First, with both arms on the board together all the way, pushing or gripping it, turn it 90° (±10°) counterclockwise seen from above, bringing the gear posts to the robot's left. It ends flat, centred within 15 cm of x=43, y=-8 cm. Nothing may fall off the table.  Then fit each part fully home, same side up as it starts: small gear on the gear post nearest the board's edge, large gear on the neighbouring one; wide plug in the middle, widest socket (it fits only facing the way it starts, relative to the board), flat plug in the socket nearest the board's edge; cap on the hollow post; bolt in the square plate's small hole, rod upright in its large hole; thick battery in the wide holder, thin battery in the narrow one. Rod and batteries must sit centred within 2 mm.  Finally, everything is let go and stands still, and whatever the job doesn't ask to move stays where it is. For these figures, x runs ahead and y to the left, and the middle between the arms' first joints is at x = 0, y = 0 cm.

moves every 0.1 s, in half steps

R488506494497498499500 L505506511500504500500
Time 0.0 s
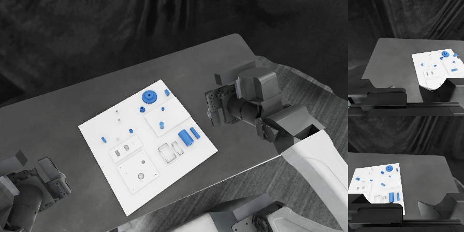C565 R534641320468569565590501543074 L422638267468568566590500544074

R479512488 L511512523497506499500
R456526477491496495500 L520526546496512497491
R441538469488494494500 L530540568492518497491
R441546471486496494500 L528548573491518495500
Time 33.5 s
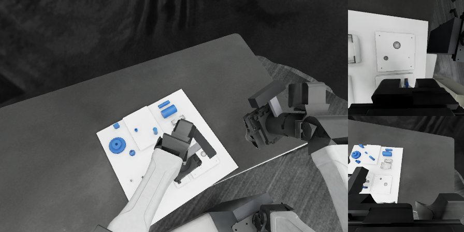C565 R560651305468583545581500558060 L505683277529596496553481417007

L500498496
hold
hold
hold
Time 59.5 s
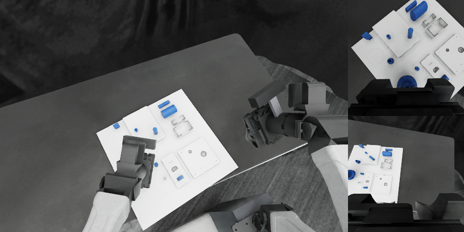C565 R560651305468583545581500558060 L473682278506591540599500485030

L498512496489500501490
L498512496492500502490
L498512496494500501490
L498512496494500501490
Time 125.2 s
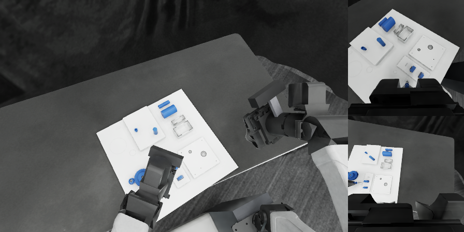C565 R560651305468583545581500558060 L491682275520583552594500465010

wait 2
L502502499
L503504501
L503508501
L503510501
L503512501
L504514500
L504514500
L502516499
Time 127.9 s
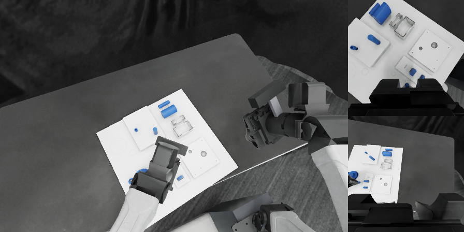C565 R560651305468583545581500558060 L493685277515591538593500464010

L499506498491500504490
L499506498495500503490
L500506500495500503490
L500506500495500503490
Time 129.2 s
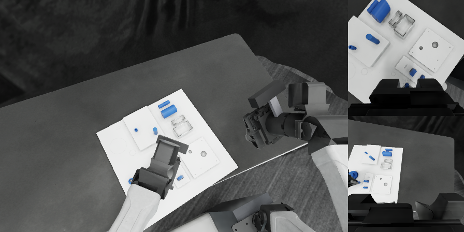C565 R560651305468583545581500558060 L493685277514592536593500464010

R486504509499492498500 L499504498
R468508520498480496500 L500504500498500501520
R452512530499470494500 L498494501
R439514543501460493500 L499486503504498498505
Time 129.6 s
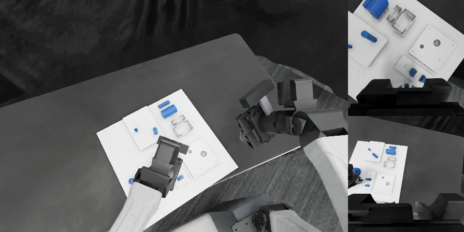C565 R555654306465586537575502566060 L493687277513593533593500464030

R434512552505456493500 L500482504
R431512560509454491500 L500480504
R428512562512452492500 L500480504
R427512560512450492500 L500470504
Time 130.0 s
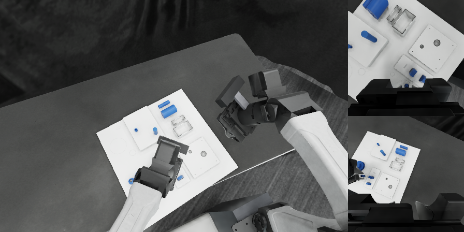C565 R545658312461588527558501581060 L493687277513593533593500464030

R427514560512450492500 L500460504
R425514561512448492500 L496446502
R424516559513448494500 L493434499
R425518556511448495500 L470426483505490497500
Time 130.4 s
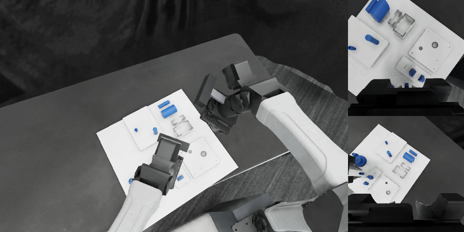C565 R534662319460590518536498593060 L493683277513593533593500464030

R426518554511450495500 L447418472510484497500
R444510540510462497500 L449426473510486497500
R450510531508466498496 L432438464510480497500
R455508526506468499500 L422458453505478497500
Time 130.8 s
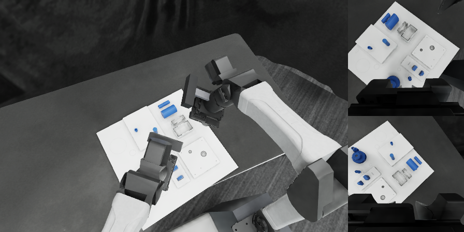C565 R527665325459590513518493598055 L488673276514591540595500468030

R448510530505466497500 L409464440502474499500
R459512520502472499500 L427468451502478499500
R460514513501472497500 L432462455506478499500
R461516512500470496500 L430464452508478498500
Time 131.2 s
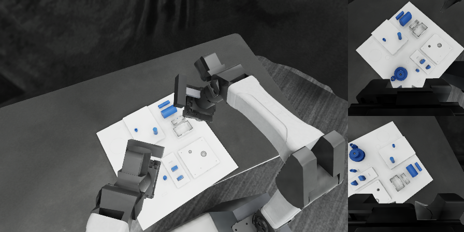C565 R521666330459591511505490599056 L477669270510590543597500478030

R453518518500466496500 L414464442506474499500
R461516512498472496500 L429468450505478497500
R464518508498472496493 L432468451506480499500
R461518508497470495493 L432472446504482500500
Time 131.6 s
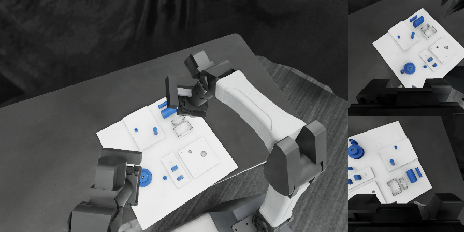C565 R515668333460591507492488599048 L467663266505588548599500490030

R453520514500466496500 L420470436504480500500
R460518508498472496500 L435474445502484499500
R464522504497472495500 L442474444504486498500
R463520507497470495500 L441476442503486496500
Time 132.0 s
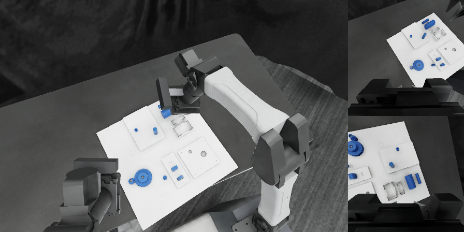C565 R509670337461592504479487597048 L455659261499586551600501500030

R456522515500466496500 L432472437504482498500
R463522507498472496500 L446476444504486498500
R470524501497474495500 L459480447504490498500
R473522500497476495500 L466484452503494496500
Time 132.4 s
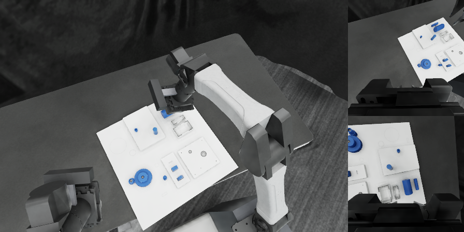C565 R504673340462592501467486593048 L445655255494584553600501510030

R472520502498478496500 L465484455503492496500
R476520501498480496500 L471484458504494498500
R480520496496482497500 L479482466504496498500
R483518497496484497500 L485482469504496498500
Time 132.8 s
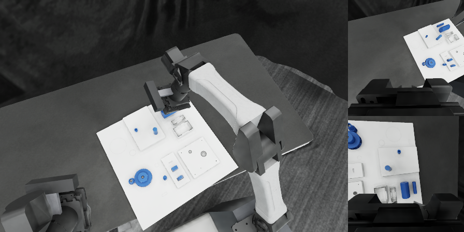C565 R501674341463593499459485590048 L440654251492585553599500515030

R485516496496486497500 L487482473505496497500
R485516496496488497500 L489478477506496499500
R484516494496488497500 L488476479509496500500
R484516494496490497500 L488474479509496500500
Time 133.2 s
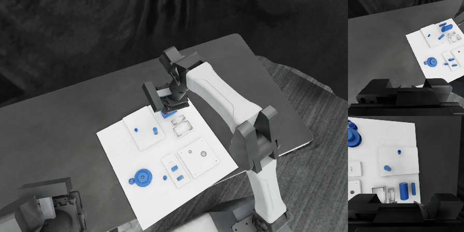C565 R500675342463593498456484588048 L437653249491585552599500517030

R484518494496490497500 L489474481509496500500
R488516494495492498500 L492476484507498501500
R492514493495494498500 L498476487507500501500
R494514492495494498500 L502476490507500501500
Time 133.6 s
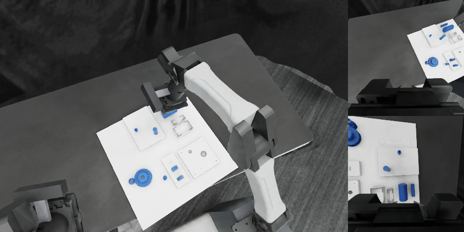C565 R499675343463593498454484587048 L436653248491585552598500518030

R496512491495496498500 L502478490509500500500
R494512492495496498500 L500478491509500500500
R494510492495496498500 L500478491507500501500
R494508492 L500482491507498501500
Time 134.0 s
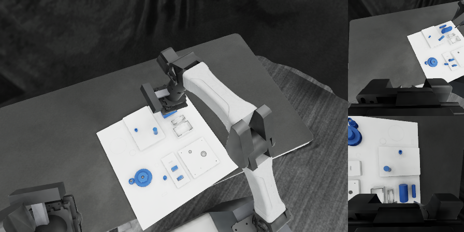C565 R498677342464593496452486587048 L436651248491583554598500518030

R497504493 L502488495
L501498497
hold
hold
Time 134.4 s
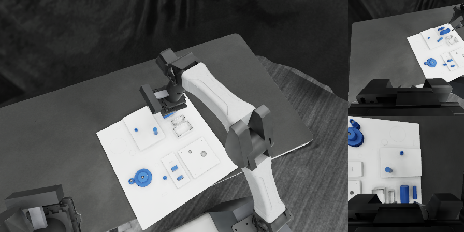C565 R498677341464593494452487587048 L436650247490582556598500518030

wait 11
R498504501
R496510500
R491520500
R488528499
R486534498
R487536495
R488536497
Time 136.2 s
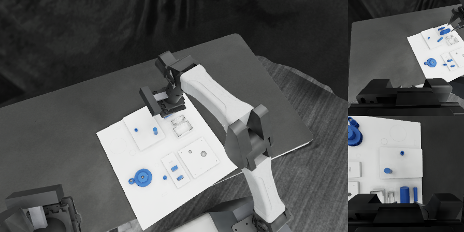C565 R497680341464593494451487586048 L436650247490582556598499518030

R489534501
R490532503
R490530503
R494532501
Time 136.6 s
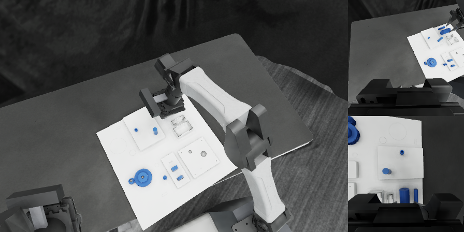C565 R497682341464593494451486586048 L436650247491583556598499518030

R495528498
R493522499
R493520499
R495518498
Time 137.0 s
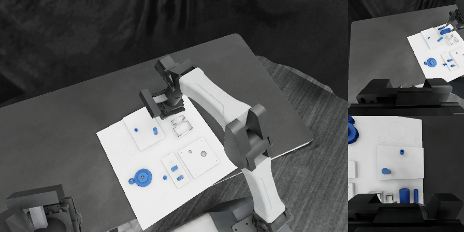C565 R496683341464593495451486586048 L436650247491583556598499518030

R495518498
R496518497
R499512498
R500506500
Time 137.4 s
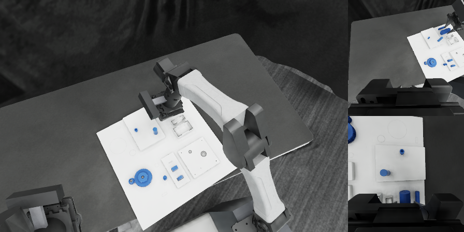C565 R496685340464593494451487586048 L436650247491583556598499518030

R501500502502502499470
R501498502502500499470
R503498501502500499482
R501496502502500499489
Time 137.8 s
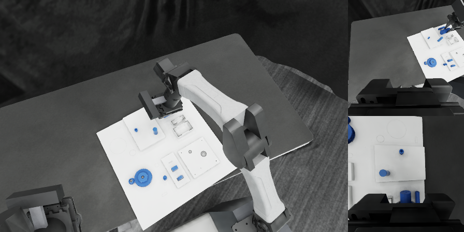C565 R496685341464593494452487587029 L436650247490583556598499518030

R503498501502500499489
R503498501502500499489
R503498501
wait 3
R503498501
R503498501
R503498501
R503498501
R503494501
R503492501
R503482501
R503470501
R505454497
R508436494501500497490
R523426473501498488490
R536422451502498481490
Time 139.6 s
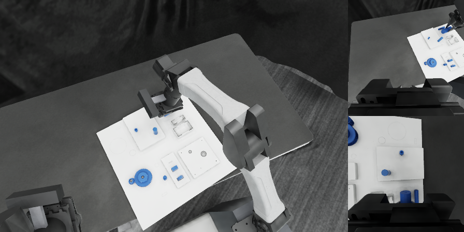C565 R496682340467594494451488587029 L436650247490582556598499518030

R551436431500498473490
R557438424502498472490
R556446433503500474490
R546454453504502480490
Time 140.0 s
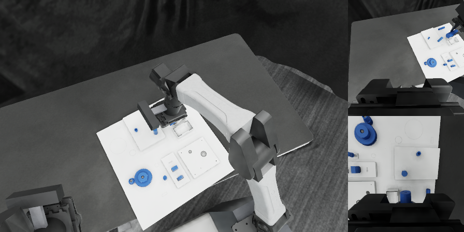C565 R502679329479598493448495585029 L436650247490582556598499518030

R541464465503504483490
R537470471503504488490
R534470470503504488490
R527466474505502491490
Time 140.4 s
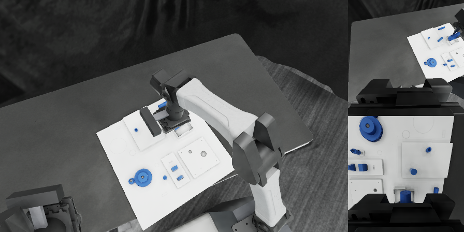C565 R506679325486599493448499585029 L436650247490582556598499518030

R523468478504502494490
R518474482
R516478488503502496490
R512478492
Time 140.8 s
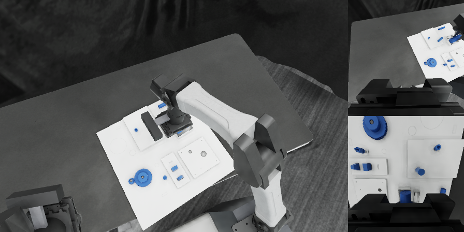C565 R508681322490599491448503585029 L436650247490582556598499518030

R505474497505502502490
R503474501506502504490
R500470504509502505490
R498468505509502505490
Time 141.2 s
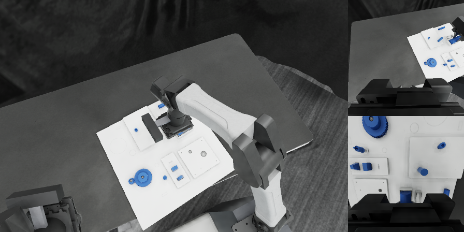C565 R509682322492599491448504586029 L436650247490582556598499518030

R499466503507502505490
R499464503507500505490
R499464503507500505490
R499464503507500505490
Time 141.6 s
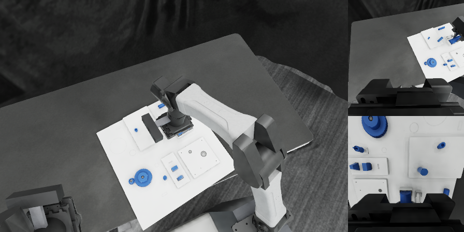C565 R509681322491599492448503586029 L436650247490582556598499518030

R499466503506500504490
R499476503
R500490500
hold
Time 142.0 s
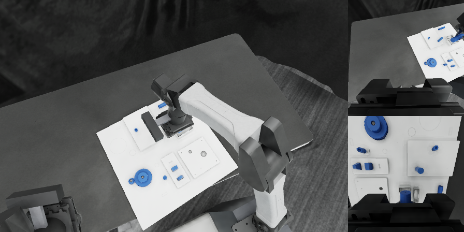C565 R508678322489599495448499586029 L436650247490582556598499518030

hold
hold
hold
hold
hold
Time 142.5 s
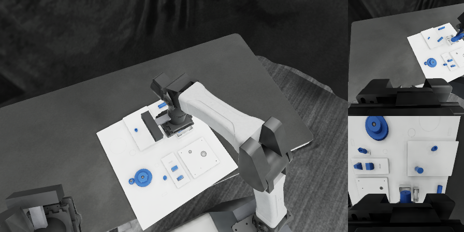C565 R508677322489599495448499586029 L436650247490582556598499518030

R502504499
R500506500
R500506500
R500506500
R500508500
R500510500
R500514500
R502520499501500497490
R501524497
R501528497502500495490
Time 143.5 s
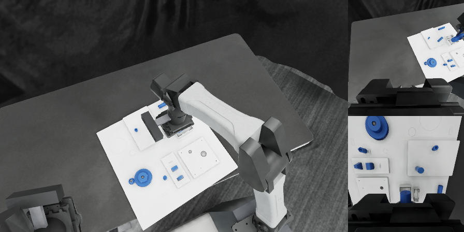C565 R509677322490599495448500586029 L436650247490582556598499518030

R498528496
R495526498
R493526499
R493528499
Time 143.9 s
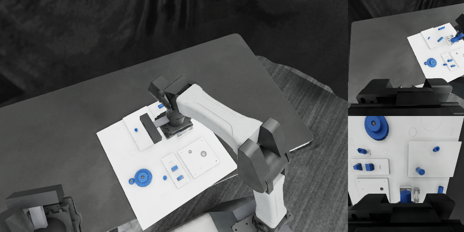C565 R508678321491600496448499586029 L436650247490582556598499518030

R495528498498502501490
R495530498497502504490
R496532500493500508490
R500534500491500513490
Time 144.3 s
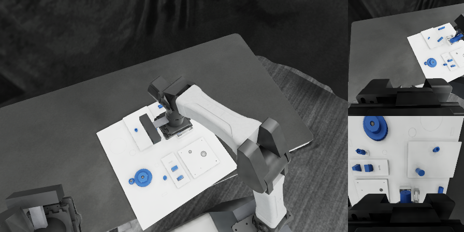C565 R507678321491599496449499586029 L436650247490582556598499518030

R498532501486500518490
R497532499486498522490
R498528501485498525490
R498530501485496525490
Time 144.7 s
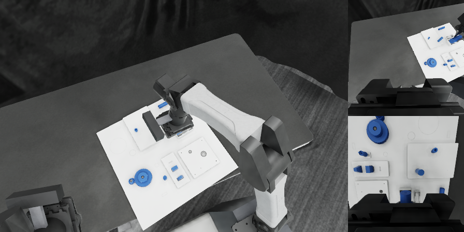C565 R508680321483598490450500586029 L436650247490582556598499518030

R498532501488496521490
R497534499491496518490
R497538499494496514490
R497542499494496512490
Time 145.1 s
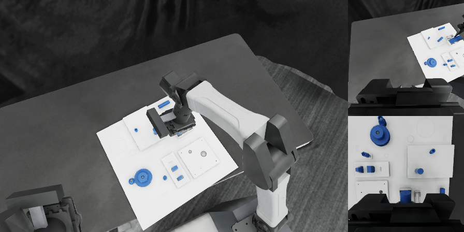C565 R508681322477596487450500587029 L436650247490582556598499518030

R496542500495496509490
R496542500495496509490
R496538500496496506490
R496538500496496506490
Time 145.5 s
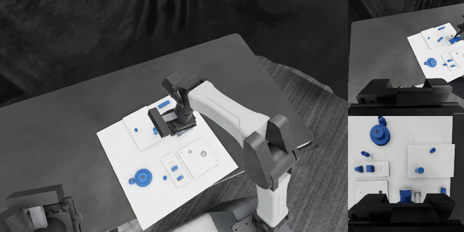C565 R509681322476596486450500587029 L436650247490582556598499518030

R494536501496496506490
R494536501498496505490
R494536501498496505490
R494536501496496506490
R496536500496496506490
R496536500496496506490
R493536499496496506490
R494536501496496506490
R494536501496496506490
R496538500496496506490
R496540500496496506490
R496540500496496506490
R496540500498496505490
R496540500498496505490
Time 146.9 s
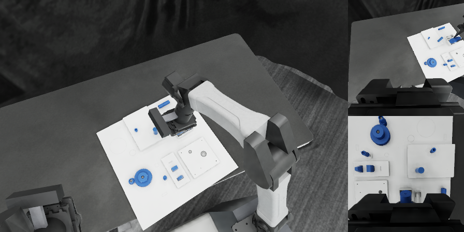C565 R509682322475596486450500587029 L436650247490582556598499518030

R496538502498496505490
R496536502498496505490
R496536502498496505490
R496536500498496505490
R496536502498496505490
R496534502498496505490
R496534502498498505490
R494534501497496504490
R494530501
R496524502
R499512503
R499500503499500503490
R499488503
R499476503
